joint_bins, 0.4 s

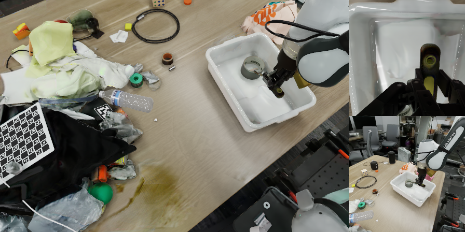R joints 4 7 -6 -150 -3 158 11, 437 -9 149, -1 -2 -100, 14 99 -2, 26. Camera 245 499 794, 38 -25 -89, -55 -84 0

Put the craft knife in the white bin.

115 152 129 134 137 147 119 0
